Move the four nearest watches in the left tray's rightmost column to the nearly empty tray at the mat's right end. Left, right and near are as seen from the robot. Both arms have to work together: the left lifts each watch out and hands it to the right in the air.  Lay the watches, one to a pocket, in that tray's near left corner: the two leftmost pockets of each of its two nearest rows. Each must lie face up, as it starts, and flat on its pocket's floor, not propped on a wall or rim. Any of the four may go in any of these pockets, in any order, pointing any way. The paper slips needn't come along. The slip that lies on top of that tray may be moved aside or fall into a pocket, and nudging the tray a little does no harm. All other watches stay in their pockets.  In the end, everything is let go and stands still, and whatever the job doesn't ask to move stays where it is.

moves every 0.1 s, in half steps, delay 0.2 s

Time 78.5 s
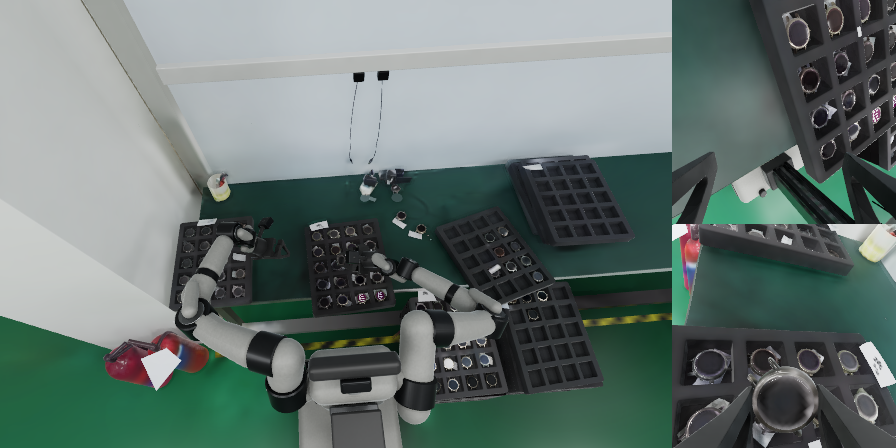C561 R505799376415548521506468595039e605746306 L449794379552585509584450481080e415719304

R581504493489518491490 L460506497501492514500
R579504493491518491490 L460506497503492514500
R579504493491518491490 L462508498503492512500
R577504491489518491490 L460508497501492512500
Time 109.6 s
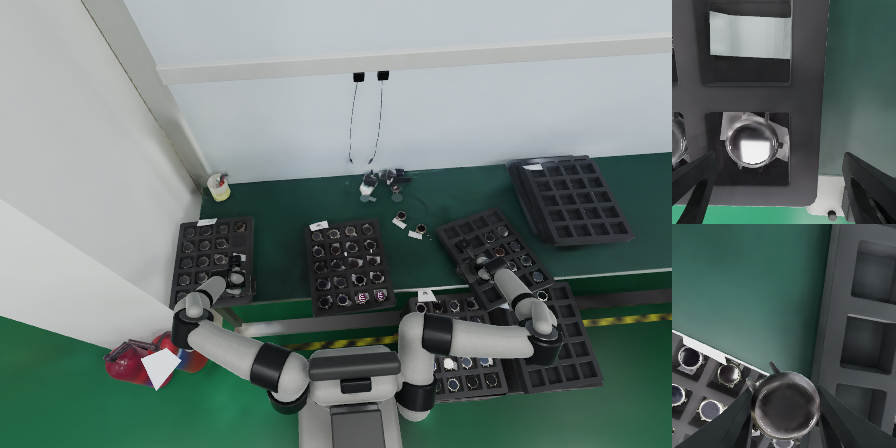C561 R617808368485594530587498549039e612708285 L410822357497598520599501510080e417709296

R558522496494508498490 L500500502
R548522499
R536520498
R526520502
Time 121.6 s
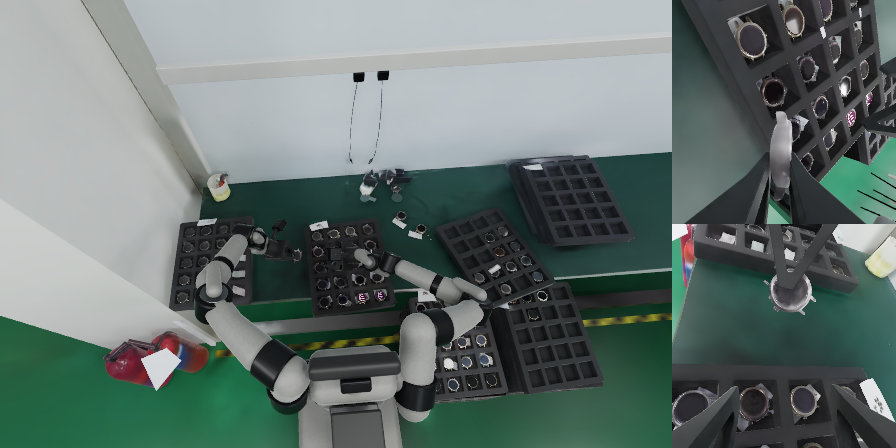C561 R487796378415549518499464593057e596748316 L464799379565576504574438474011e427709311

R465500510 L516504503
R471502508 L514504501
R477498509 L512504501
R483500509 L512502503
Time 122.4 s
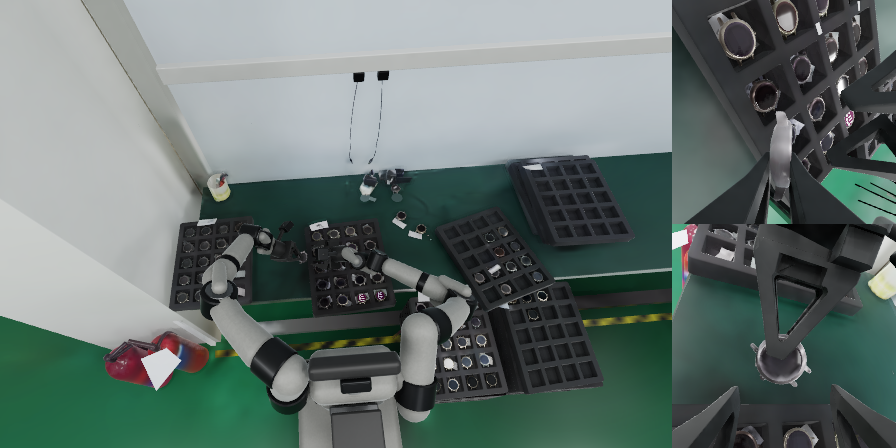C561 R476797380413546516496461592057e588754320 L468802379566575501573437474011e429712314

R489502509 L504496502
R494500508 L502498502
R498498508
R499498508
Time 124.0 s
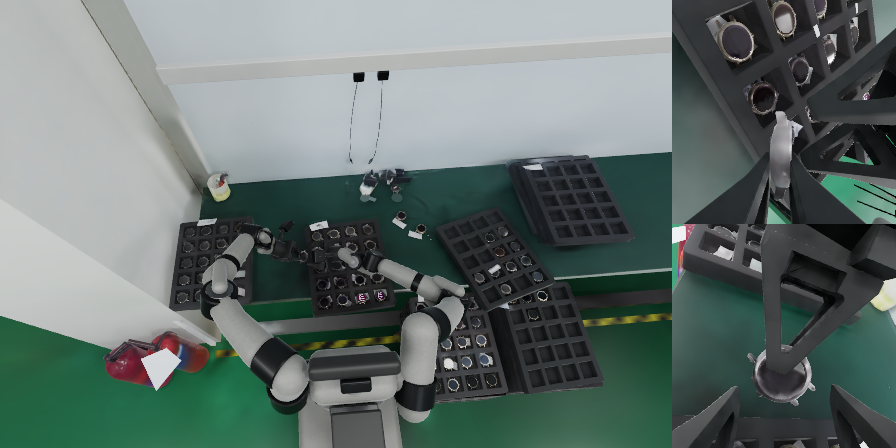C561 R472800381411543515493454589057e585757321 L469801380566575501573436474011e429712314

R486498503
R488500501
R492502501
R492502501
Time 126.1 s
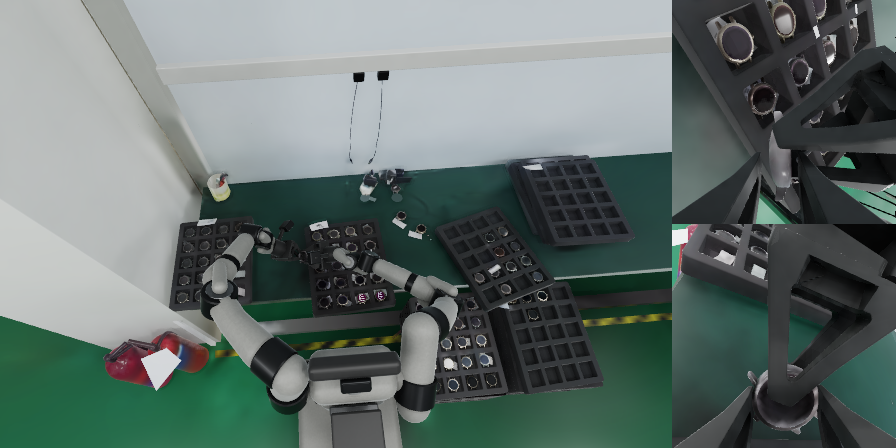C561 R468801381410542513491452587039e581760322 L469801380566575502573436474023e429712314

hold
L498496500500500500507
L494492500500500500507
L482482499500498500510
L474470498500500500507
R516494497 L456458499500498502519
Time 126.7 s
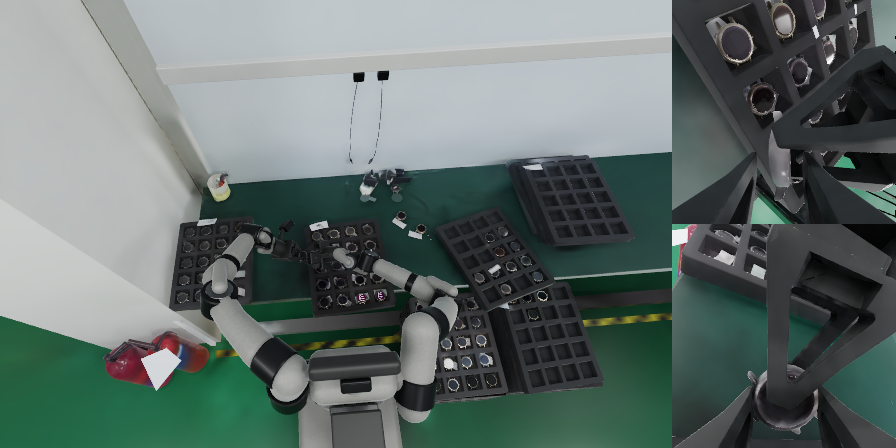C561 R468801381410542513491452587039e581760322 L469801380566575501572436474030e429711314

R532490496 L450450499500498502516
R557492494 L446446501502498500525
R568492494 L446446503502498500518
R573494493 L448446503500498500524
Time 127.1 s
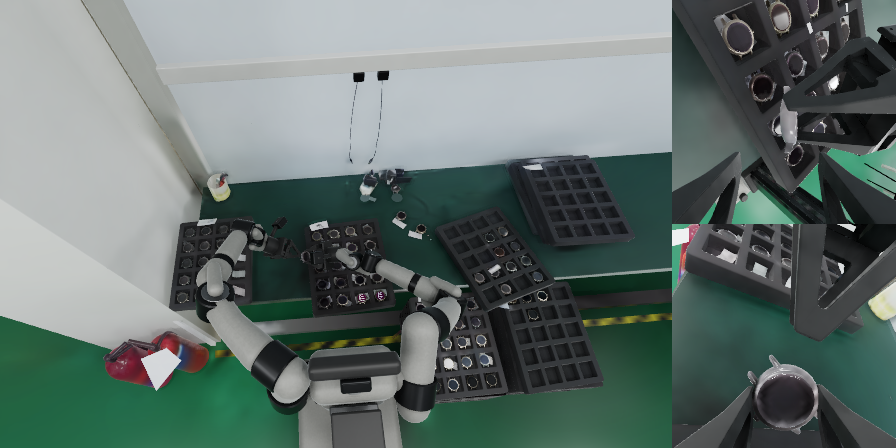C561 R472800380410542514491453588039e584758321 L462793379567575501572436474053e428707311

R573496493 L450446503500498502516
R573496489496502498490 L456452501502498502508
R573498489494506498490 L460456501
R573500487490512495490 L466466500
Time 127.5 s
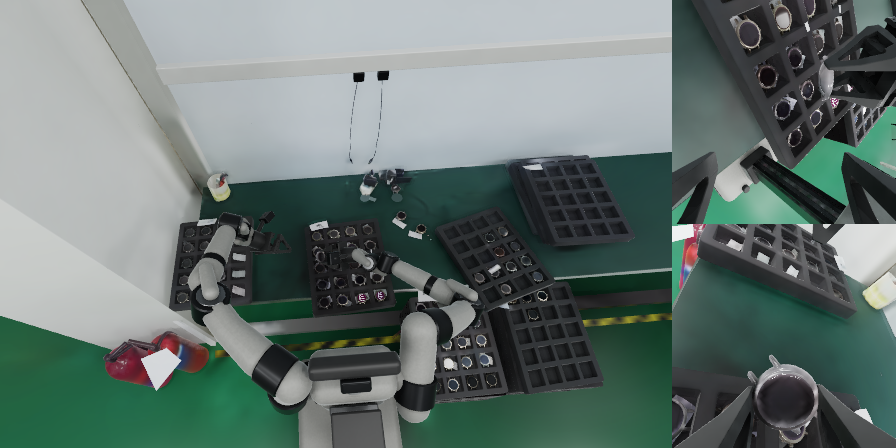C561 R486799379410542515492453588039e594753316 L453783379566575501572436474079e427703308

R573502489488516493490 L472472500
R573502491489518491490 L484484499
R573506489489518491490 L490490501
R571506484488520493490 L494496500
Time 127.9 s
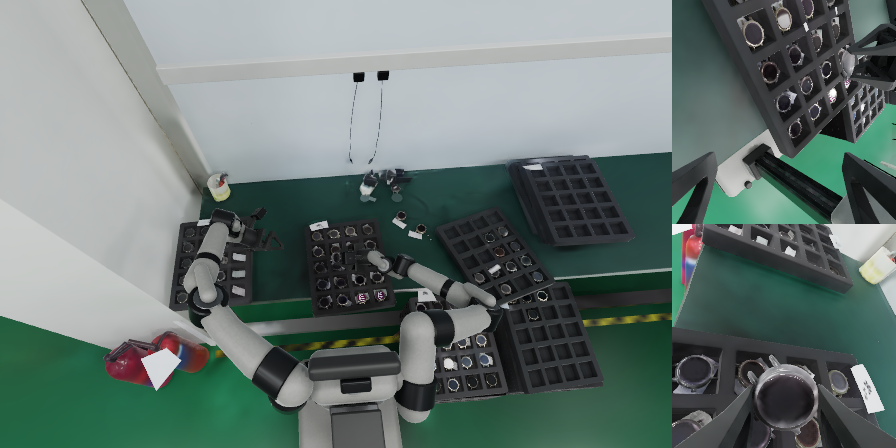C561 R500798378413546519498458591039e602745310 L448778379566575501573437473079e427700307

R573506487486520493490 L494496500
R573506487487518491490 L494496500
R573506489489518491490 L494496500
R571506484488520493490 L496496500
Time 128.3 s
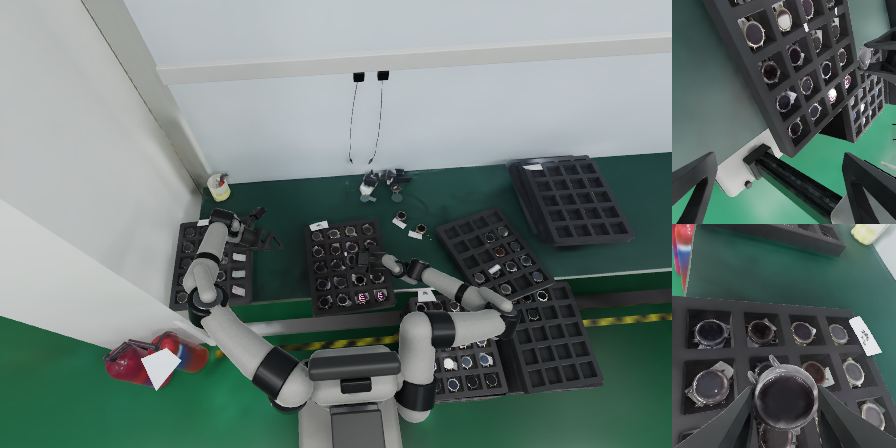C561 R514799376418552526508466594039e608736304 L448777379566575501573437473079e427700307

R573508483486520493490
R573506485487520491490
R573504487489520491490
R571504484488518493490
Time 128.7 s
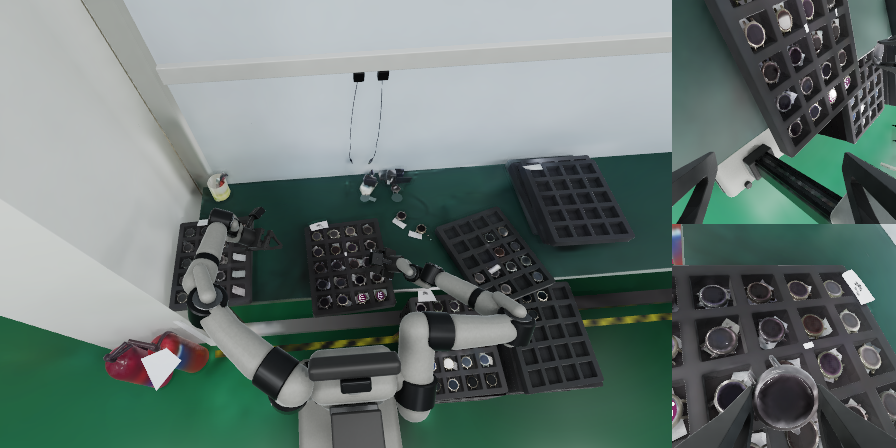C561 R529800373425558531518473594039e611726297 L447777379566575502573437474079e427700306

R573508485486518493490
R571506484486520493490
R569506482486520493490
R569506480486518493490
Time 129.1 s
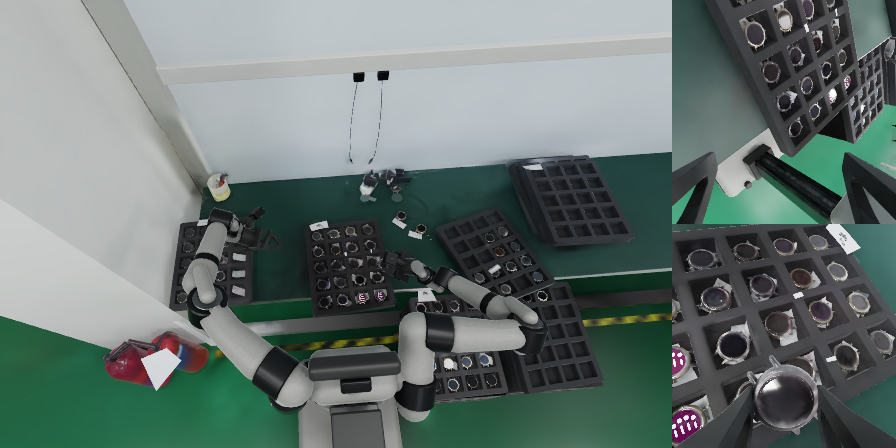C561 R543801372433564536530479593039e613718291 L447777379566575502573437474080e427700306

R571508480487518491490
R573508481487518491490
R571508478486518493490
R571508478486518493490
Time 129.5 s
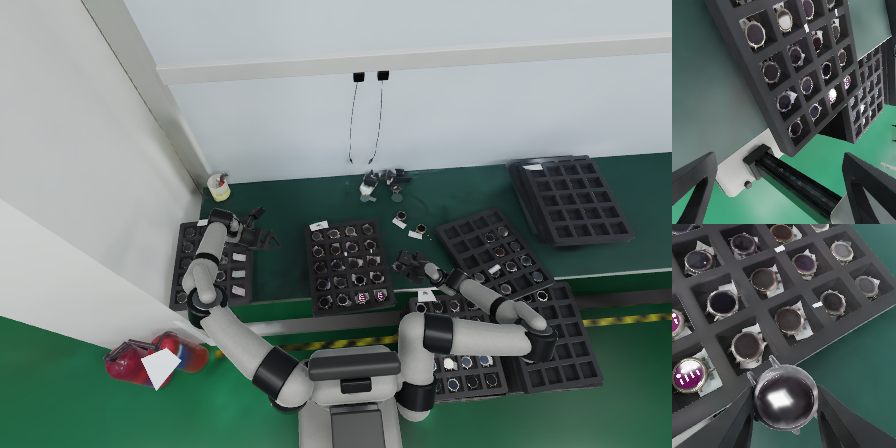C561 R556801370440570539539484590039e613712287 L447777379566575502573437474080e427700306

R575510481484520493490
R577510481484520493490
R575510479486520493490
R574510477486520493490
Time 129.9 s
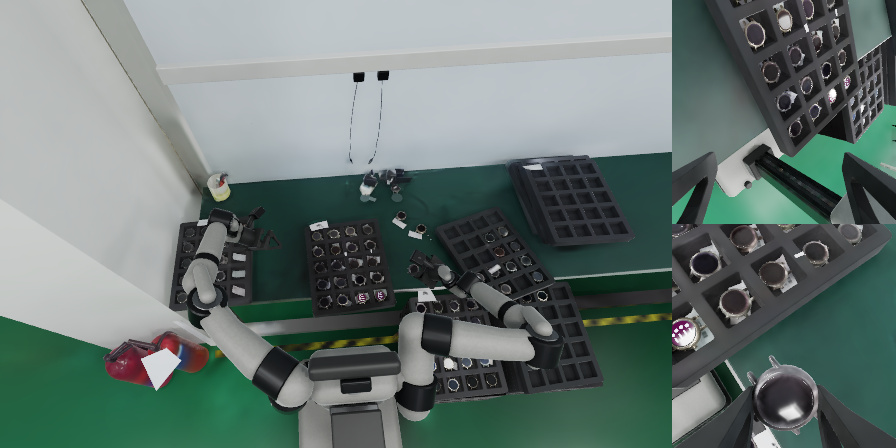C561 R571802366449576540551490585039e612706282 L447777379566575502573437474080e427700306

R574512477484520493490
R573510479484518493490
R573510479486518493490
R573508481486520493490
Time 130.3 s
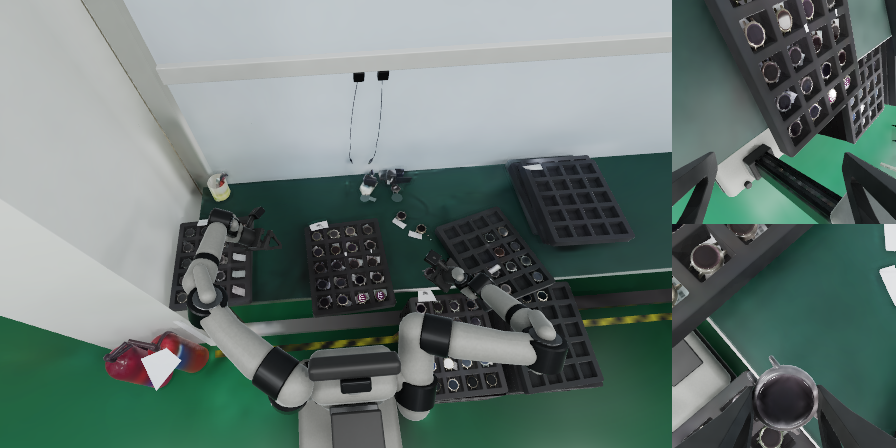C561 R585804363458582539561494579039e611703279 L447777379566575502573437474080e427700306

R573508481486520493490
R573508481486518493490
R573508481486518493490
R573508483488520493490
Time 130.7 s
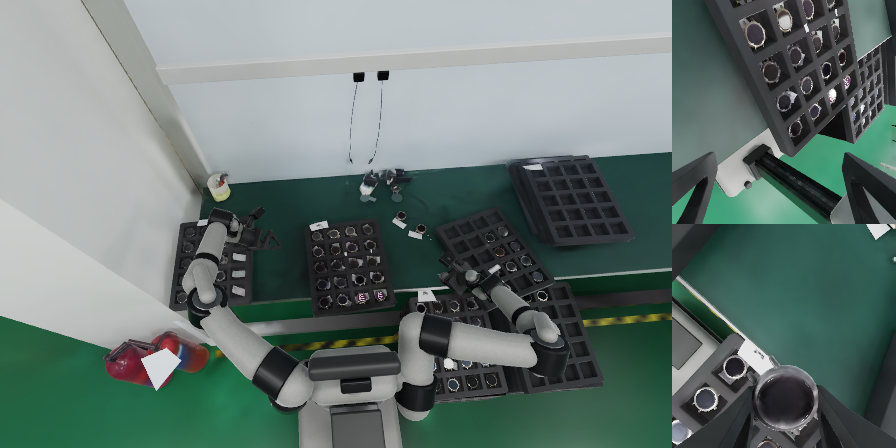C561 R599806359467587536571498570039e611701278 L447777379566575502573437474080e427700306

R571508482488520493490
R571510480486518493490
R569512480486518493490
R567514480486520493490
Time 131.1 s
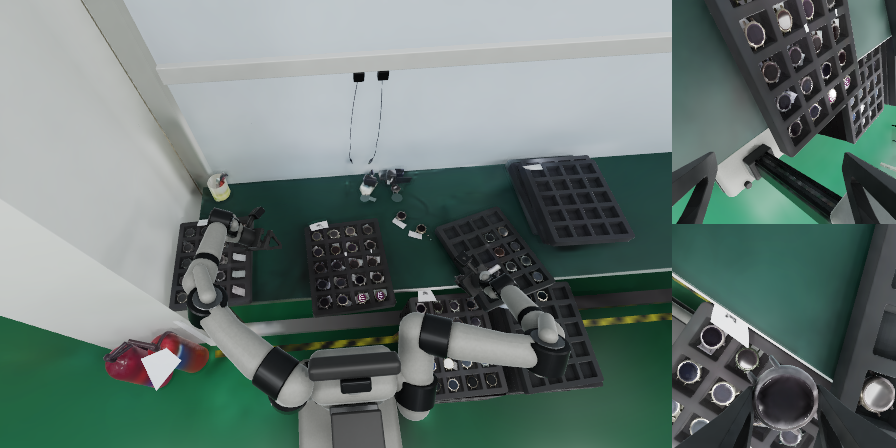C561 R614807357477592533579498561039e611700278 L447777379566575502573437474080e427700306

R565516482486520495490
R561518484490514497490
R561522484492512498490
R557526482494506500490
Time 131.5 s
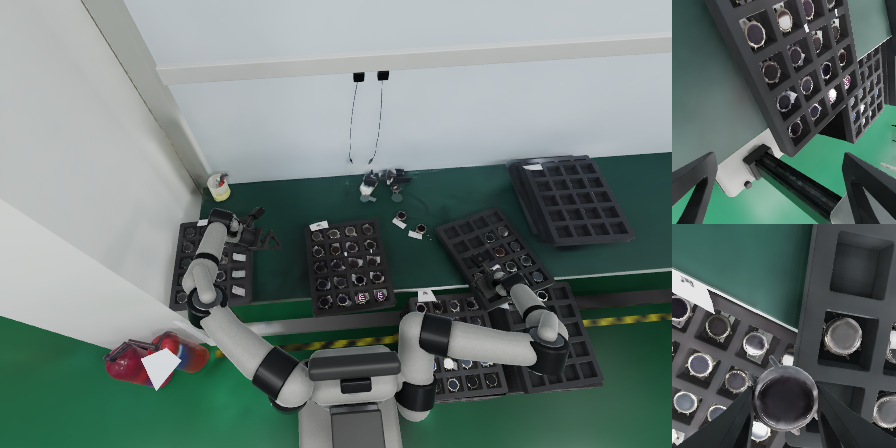C561 R629809353486595527587498550039e611702279 L447777379566575502573437474080e427700306

R547526487
R535522490
R523524491
R516524497
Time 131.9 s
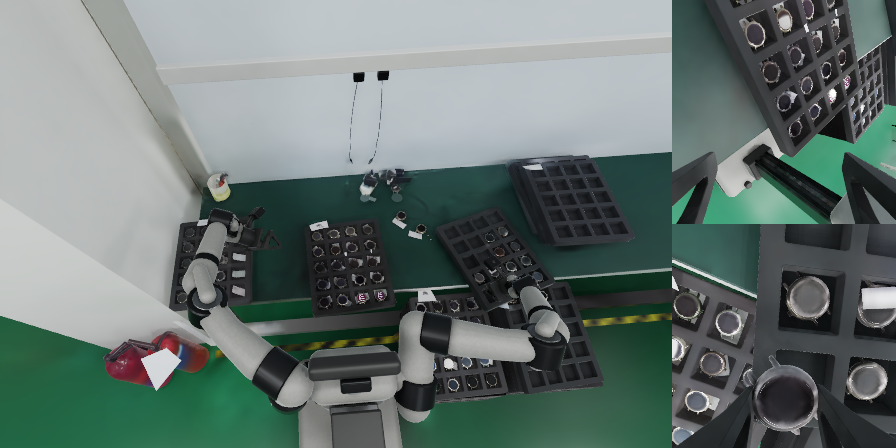C561 R641813350489596525589499546039e612705282 L447777379566575502573437474080e427700306

R512522497
R508518497
R506514496
R504514498
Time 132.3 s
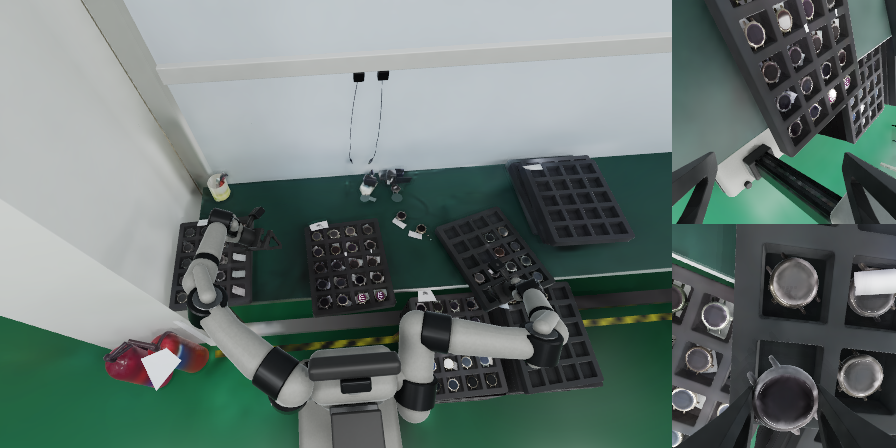C561 R644816350488596525589499546039e613708284 L447777379566575502573437474080e427700306

R500514498
R498516500
R500516500
R502512500
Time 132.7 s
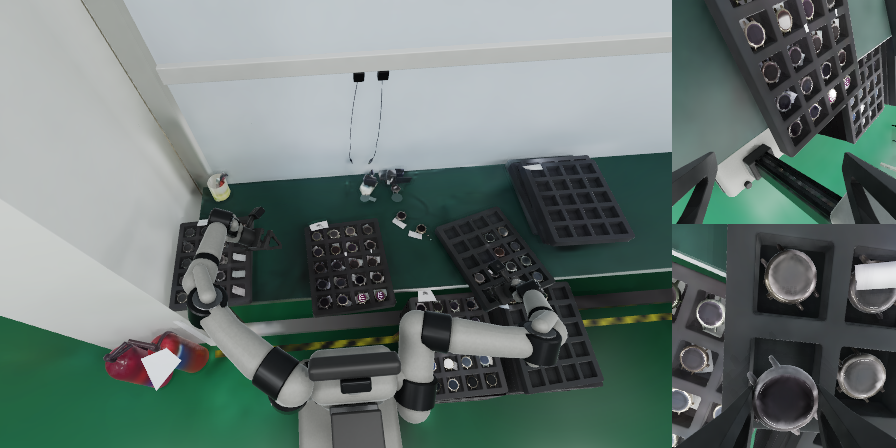C561 R645819349488596525589499546039e613710284 L447777379566575502573437474080e427700306

R502508498
hold
hold
hold
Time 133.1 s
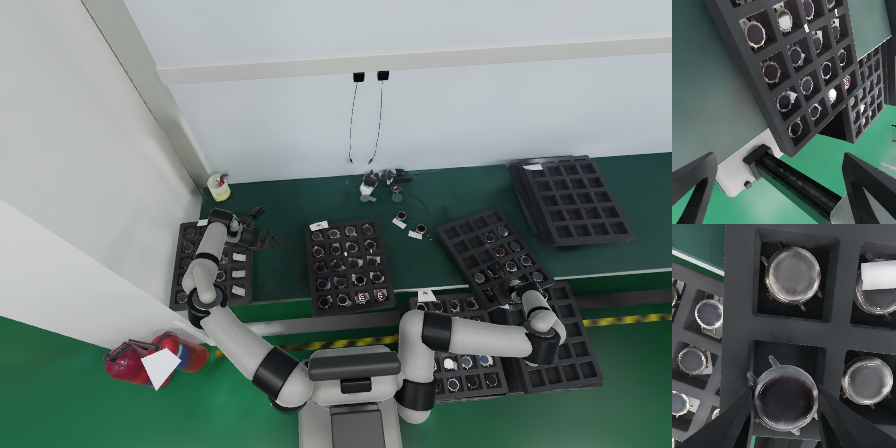C561 R645820349488596525589500546039e613711285 L447777379566575502573437474080e427700306

R500504504
R498508506500498500490
R498510506
R498510502
R500510500
R500508500
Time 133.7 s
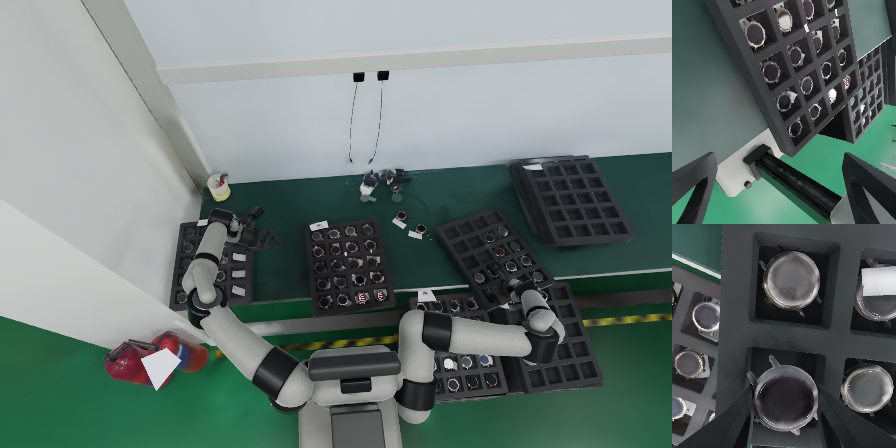C561 R645822350488596525588499547039e613712286 L447777379566575502573437474080e427700306

R500510500
R500510500
R500512500
R502512500
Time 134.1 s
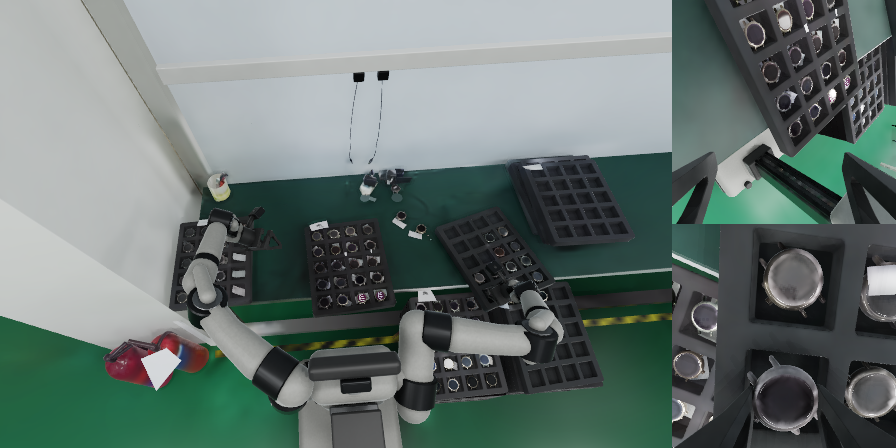C561 R645823350487596525588500547039e614713286 L447777379566575502573437474080e427700306

R502510500
R500510500
R500508500
R502506500
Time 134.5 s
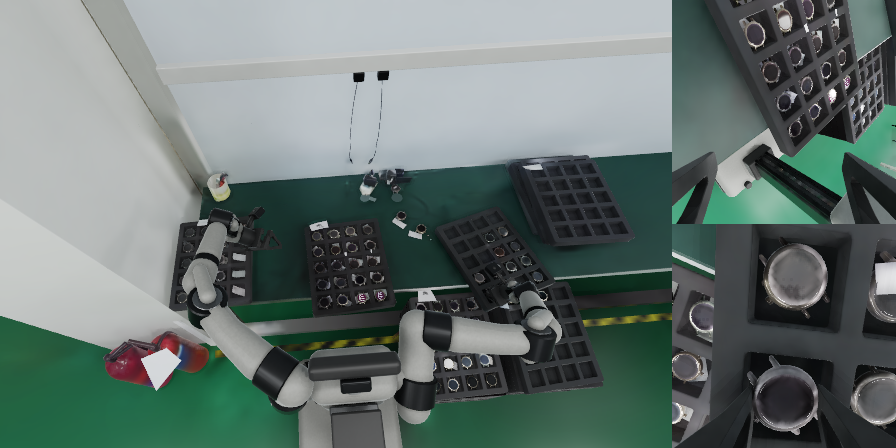C561 R645825350487596524588500547039e614715287 L447777379566575502573437474080e427700306

R502504502500498498514
R504502502500498498505
hold
hold
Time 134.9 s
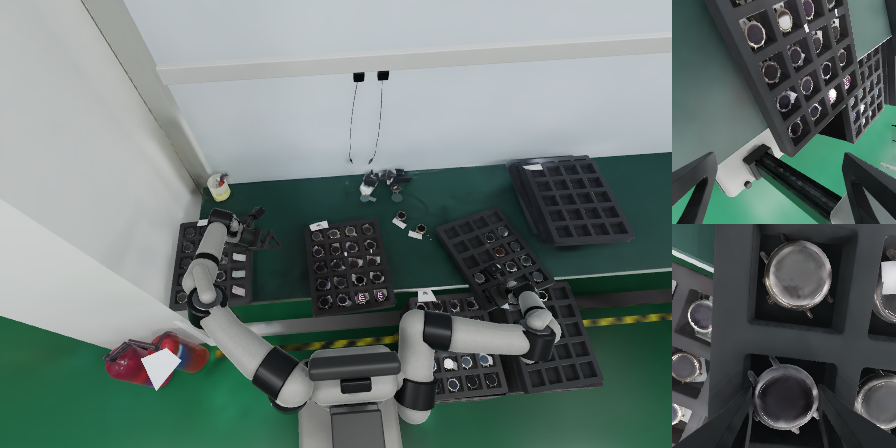C561 R645826350487596524588500548042e614715287 L447777379566575502573437474080e427700306

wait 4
R500492500
R500484500
R500460500
R500440498
R500430494500502500508
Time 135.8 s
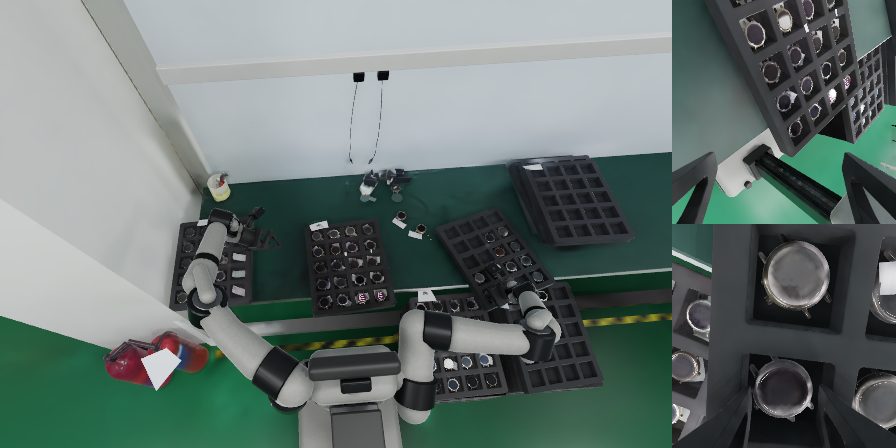C561 R645825351487596524588500548042e614714287 L447777379566575502573437474080e427700306

R501434490498502500508
R491442483496502502520
R485442481498502504517
R481442479498502504523
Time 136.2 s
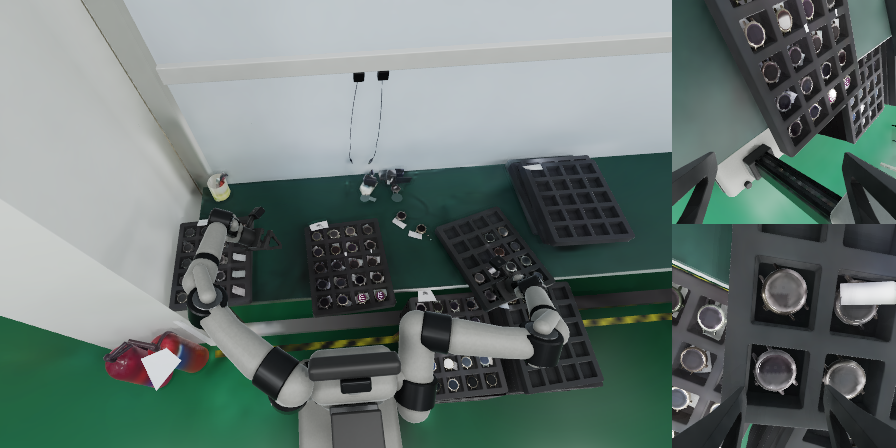C561 R645812352489596526587497549053e612706283 L447777379566575502573437474080e427700306

R483442477498502502516
R481450479498502502509
R479458477
R481470477
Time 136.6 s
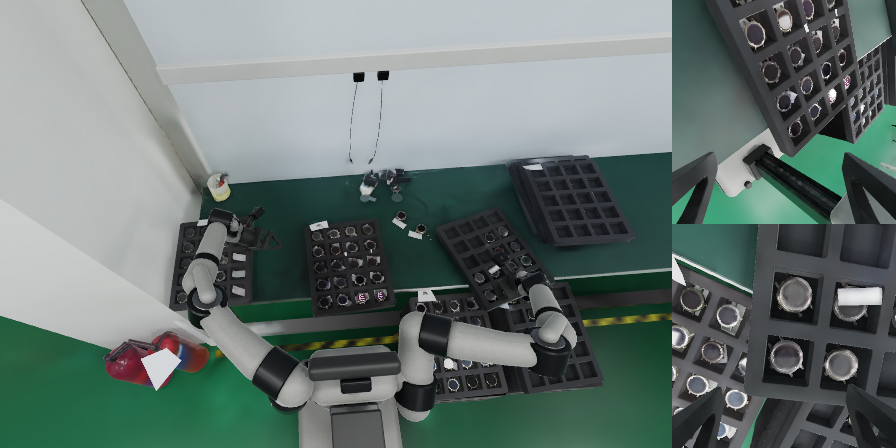C561 R642801350488596526587498549079e610699278 L447777379566575502573437474080e427700306

R483478479
R489490483
R491500485
R491504487
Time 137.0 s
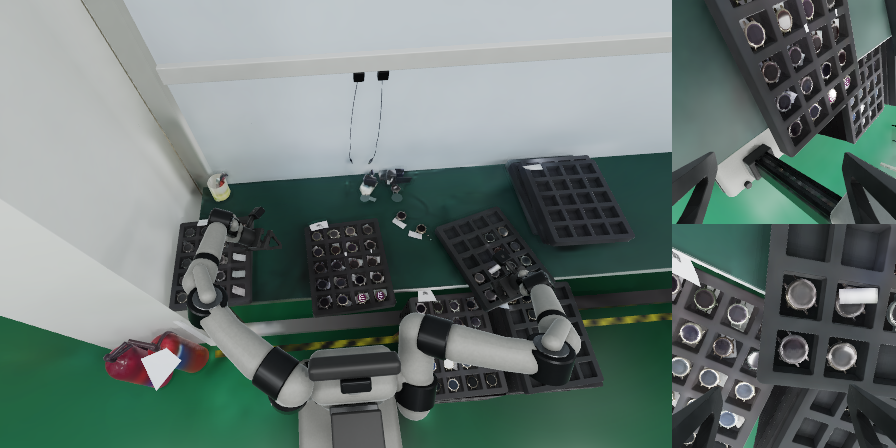C561 R640794348489596526587497549080e608694274 L447777379566575502573437474080e427700306

R491504487
R493504488
R493502488
R495502492
R498500498
